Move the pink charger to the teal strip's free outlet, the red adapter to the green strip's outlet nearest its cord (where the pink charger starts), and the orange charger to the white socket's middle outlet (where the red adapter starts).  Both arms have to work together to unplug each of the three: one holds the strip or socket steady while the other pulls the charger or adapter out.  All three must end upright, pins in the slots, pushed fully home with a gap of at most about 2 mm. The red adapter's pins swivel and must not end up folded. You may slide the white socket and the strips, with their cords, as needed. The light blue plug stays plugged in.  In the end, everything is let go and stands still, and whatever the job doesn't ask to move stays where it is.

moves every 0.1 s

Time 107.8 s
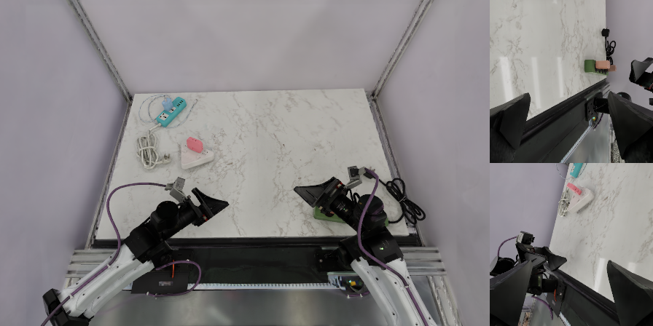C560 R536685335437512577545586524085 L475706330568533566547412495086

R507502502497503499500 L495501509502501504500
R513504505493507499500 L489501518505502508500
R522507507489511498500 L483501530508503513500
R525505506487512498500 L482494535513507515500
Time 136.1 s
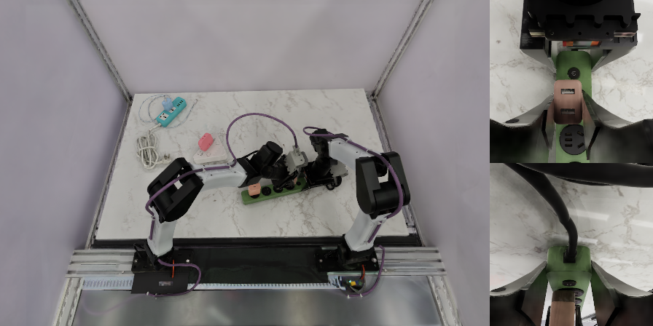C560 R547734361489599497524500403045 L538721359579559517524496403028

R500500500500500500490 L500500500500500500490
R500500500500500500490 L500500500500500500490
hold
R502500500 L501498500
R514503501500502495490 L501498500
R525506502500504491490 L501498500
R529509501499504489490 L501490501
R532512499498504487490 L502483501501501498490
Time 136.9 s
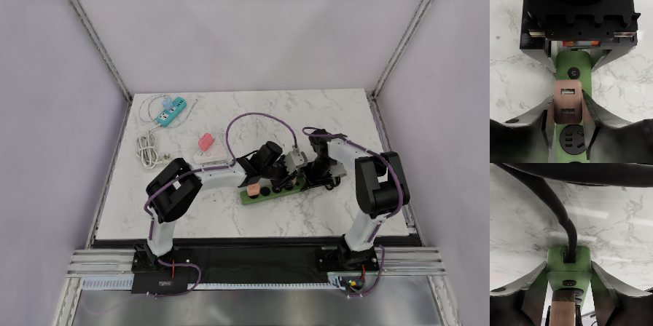C560 R546734361488599497524500403045 L537721359579559517524496403028

R531511499498504487490 L503479501
R531511499498504487490 L503474502501500497490
R531511500499504487490 L503474501502501497490
R532511500499504486490 L504473501502501496490
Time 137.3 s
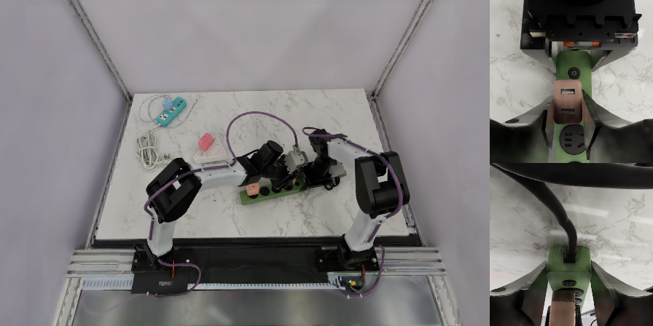C560 R545734361487599497524500403045 L537721359577561517525496403028

R532511500499504486490 L504473502502501496490
R533511500499504486490 L504473502502501495490
R533511500499504486490 L501472501502501496490
R533511500499504485490 L499470499502501496490
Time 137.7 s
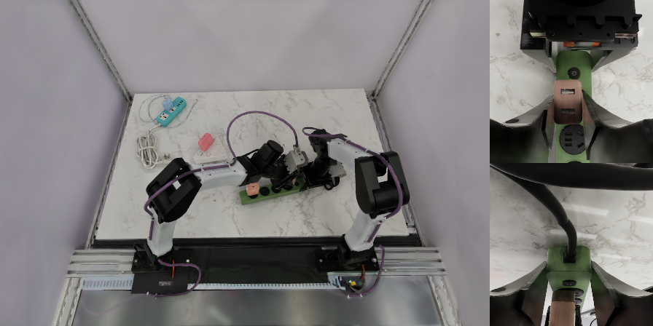C560 R545734361487599497524500403045 L537721359577562517525496403028

R530509501500504487490 L499470499502501496490
R527507502500503488490 L499470499502501496490
R525506502500503489490 L499470500502501496490
R523504502500503490490 L499470499501501496490
R521503503501503491490 L499471500502501496490
R519501505502503492490 L500472500502501496490
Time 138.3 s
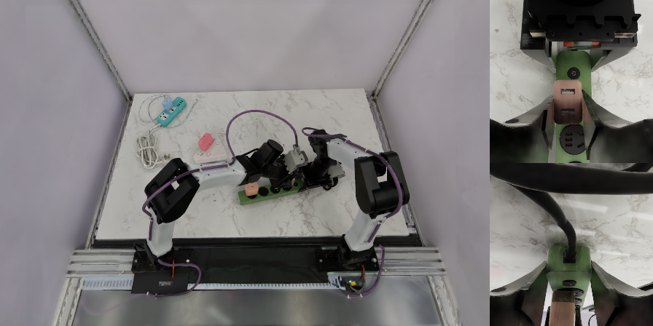C560 R544734360484599496525500403045 L535720359576563516525495403028

R522502506502503491490 L503474502503501495490
R524502507502504490490 L504481503502501495490
R520500506502504492490 L502509500
R520500506502504492490 L500539497495501506490
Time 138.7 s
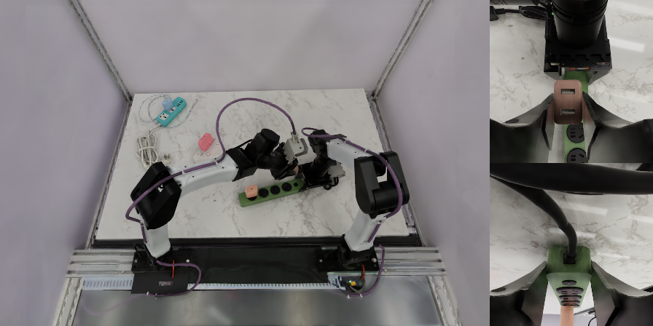C560 R544734361486599497525500403045 L537702360583553520524499403028

R520500506502504492490 L499546496495501507490
R520500506502504492490 L499542497495500507490
R519500505502504492490 L499532496496500505490
R518500505501503492490 L500516498
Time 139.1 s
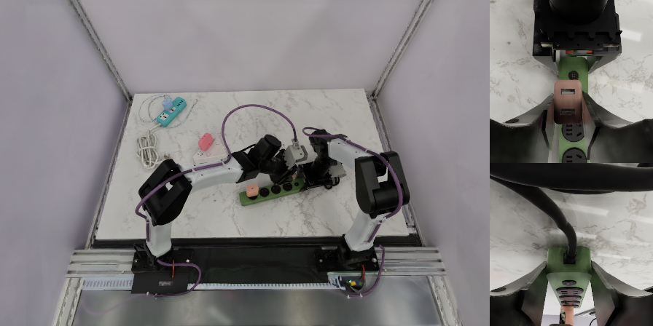C560 R546734361486599497524500403045 L536713359579559517524496403028

R516500504501503493490 L501502500
R514500503501502493490 L502496501
R510500502501501494490 L502496501
R507500501500501496490 L501497500
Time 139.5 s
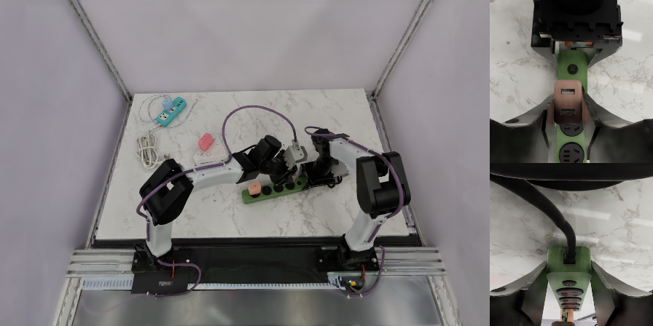C560 R548734362489599498523501403045 L536714360579559517524496403028

R506500500500500496490 L500498500
R505500500500500496490
R505500500500500497490
R504500500
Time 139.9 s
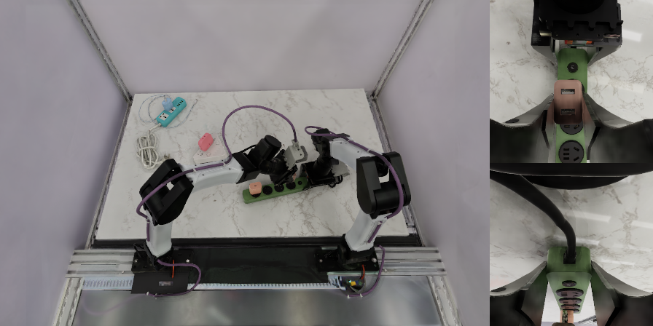C560 R549734362491600499522501403045 L536714360579559517524496403028

R503500499
R502500499
hold
hold
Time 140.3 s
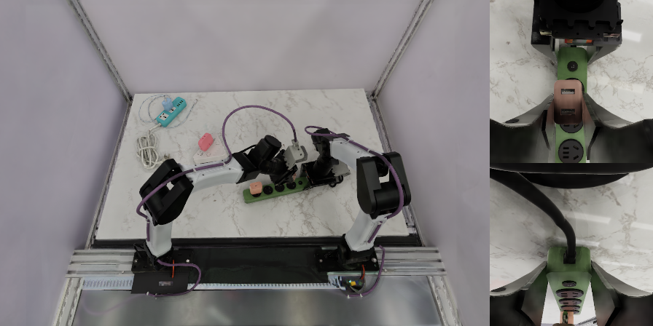C560 R549734362492600499522501403045 L536714360579559517524496403028

hold
hold
R501500499499500499530 L490492506501499500490
R501500499500500499530 L480485511501497500490
R497499498499500501526 L470478516501496500490
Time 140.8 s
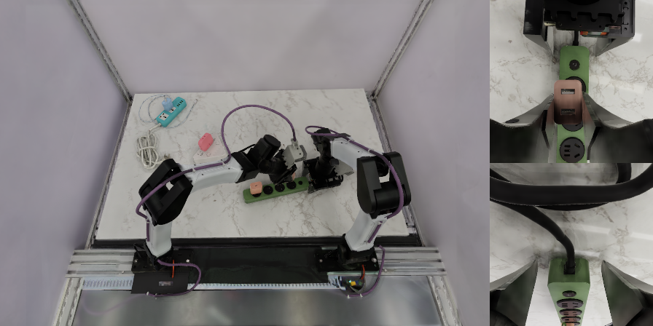C560 R554736363501600500521500402073 L534713361579559519526496404028

R486496496498499508500 L462471519501495500490
R482496496498499510500 L462469518501496499490
R482488496498499510500 L462473515501497500490
R483480497498499510500 L461479512500498501490
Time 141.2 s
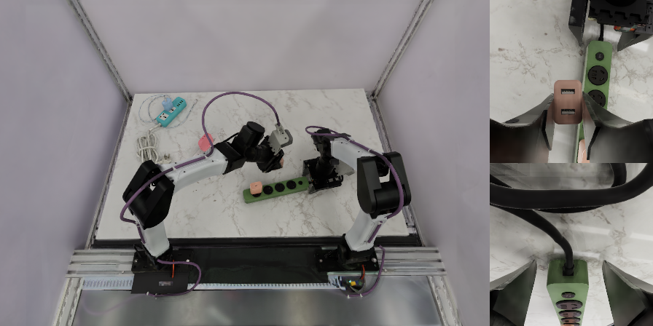C560 R554735362500600499521499402075 L524703369578556527534497406028

R485473498499499509500 L461484511500498502490
R483461503502497508500 L458488512499498502490
R482452505505496508500 L457490512500498501490
R480444505506494508500 L456491512500498501490
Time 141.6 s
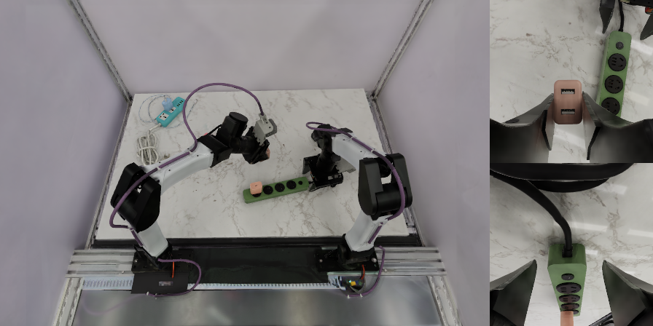C560 R553728363499600498522499402075 L511698376576556532540497409028

R476448505508490507500 L456494512500498501490
R472455504509487507500 L457495513500498501490
R471462503510484506500 L457497513500498500490
R476471502508486506500 L469500506
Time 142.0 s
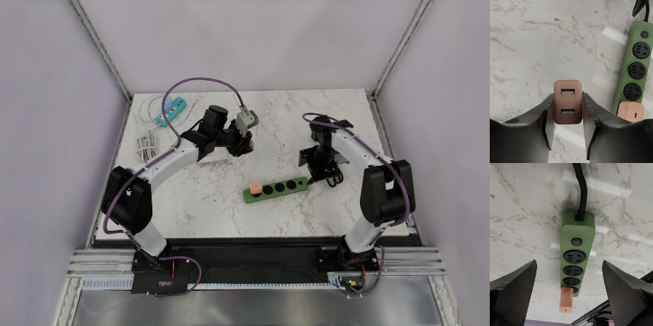C560 R548718364498600505530505405075 L498696383574556538547498412028

R477472505510486506500 L470500506500500500490
R477473508511485505500 L469499507500501500490
R474472510513483505500 L463498511500500500490
R476474510512485505500 L469498508
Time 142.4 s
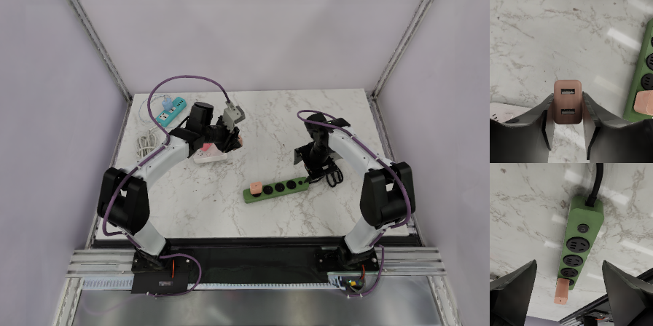C560 R545715365497600509538509408075 L489697387572556540550497414028

R477475511514485506460 L469498508500499500490
R476476513515484506460 L470496507501500500490
R473476515517482506466 L465495510501499499490
R475478514515485506493 L470495508
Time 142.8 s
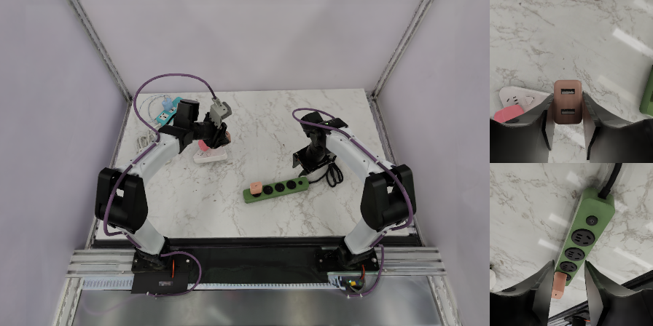C560 R541713366496599516550516415033 L477697392569556545556497417028

R474479515515485506500 L470494509501500499490
R474480516516484506500 L472493509501501499490
R471479517518482506500 L467492513501500499490
R474480515516484507500 L473492512
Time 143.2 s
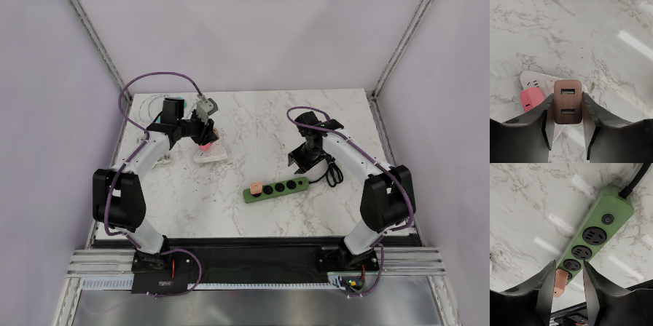C560 R537712367494597522557521421031 L468697395568556548559497420028

R474481515516484507500 L472493515502500499490
R474484514516484506500 L473498514500500499490
R471486514516482506500 L467500517499499499490
R474487510514484505500 L473502514
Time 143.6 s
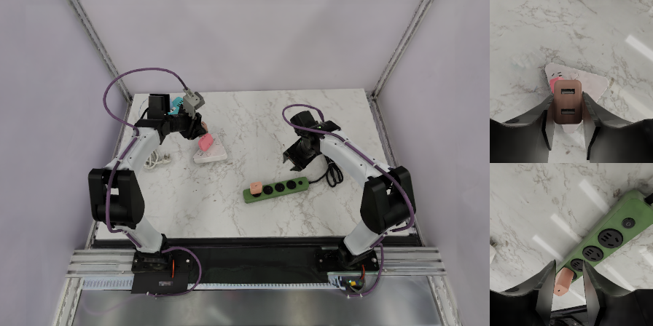C560 R533710370490595530565529430031 L457694401565554553564499423028

R475487511514484505500 L473502514499500499490
R474488511515483505500 L473502514499500499490
R472488512516481505500 L467500518500499498490
R474488510514483506500 L473501514
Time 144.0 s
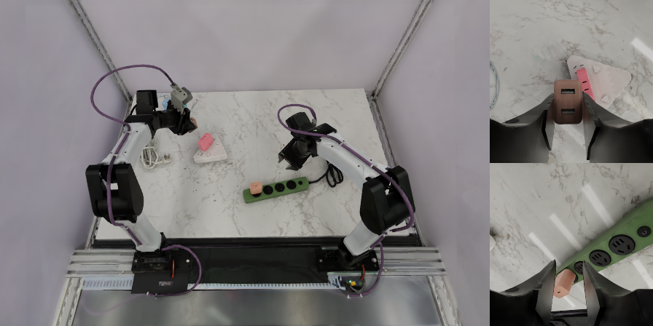C560 R528711372486592537574534442031 L445694407562554558569499427028

R474486511515483506500 L472501514499500499490
R473486512516483506500 L474501514499500498490
R470487511517481506500 L468500519499500498490
R472486510515483506500 L474502513
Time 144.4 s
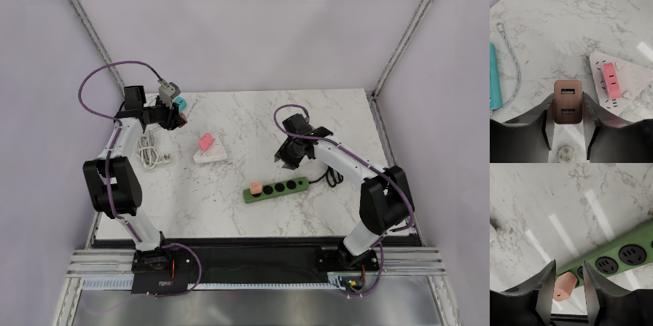C560 R524712374482589542580539453031 L435693413559553561572500431028

R471484512516482506500 L472505514498499498490
R470483513516481506500 L474507514499500498490
R468485513517480506500 L471506517499499498490
R465487512518478506500 L466509520499498498490
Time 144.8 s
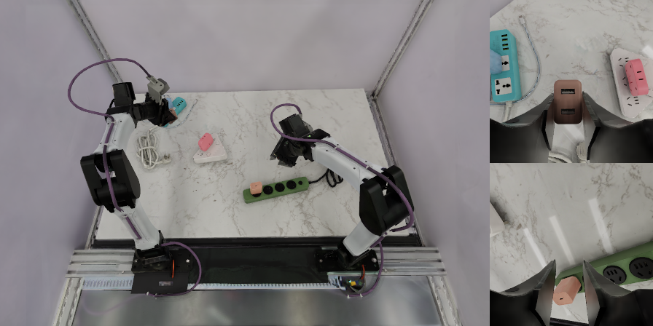C560 R520711377477584548584542467031 L425694418556552564576500435028

R463489513518476506500 L463512521499497498490
R465489512517478506500 L471511518
R462488513518476507500 L474515518499499497490
R460490513519474506500 L474517519499499497490
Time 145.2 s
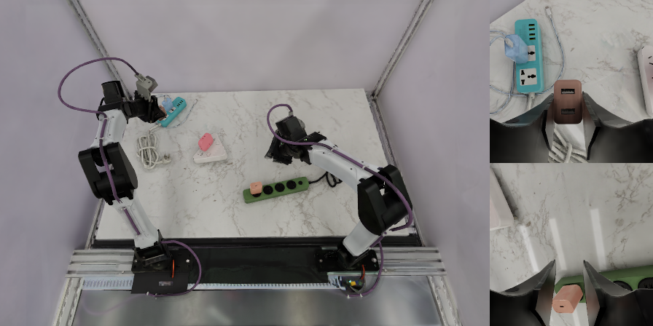C560 R516710379470578554588545484031 L414697424552552568580499439028

R463491510516477506500 L481513515
R460490511517475506500 L477515518500500498490
R459488511519474507500 L475516520501499498490
R463488509517477507500 L481512517
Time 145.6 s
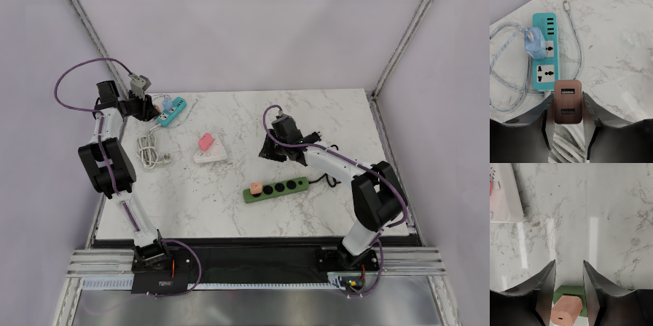C560 R510711382462573557589545501031 L407701429550552569582499442028

R461488509518475507500 L477516518501499498490
R459486510519473506500 L475517520501499498490
R463485509517477507500 L480511519
R460485509519475507500 L481513517501499498490
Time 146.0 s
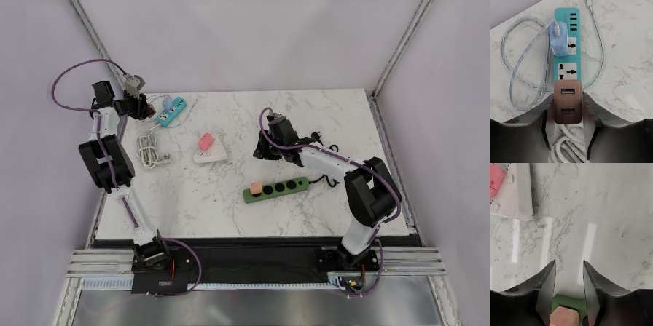C560 R505713385453568557588544520031 L398706435547552572584499446028

R457482510521473507500 L484513513
R453481512523470507500 L489508511
R451481512524468507500 L494506507
R449477513526467508500 L499506500499501497490
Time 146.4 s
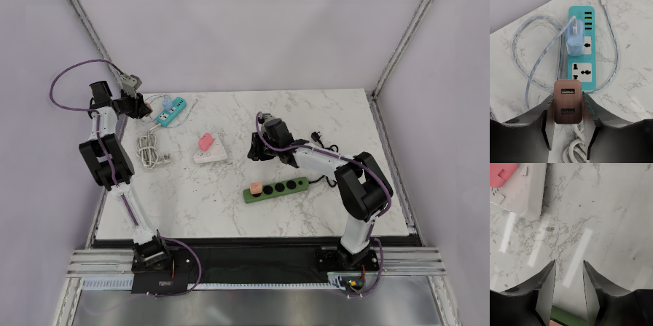C560 R498717387444563553582539541031 L394707439545551573585500447028

R448469516528466509500 L502504499499502497490
R446464516529466510500 L502504499499502497490
R446463516530466510500 L503504499499502497490
R446465513529466510500 L502504499499502497490
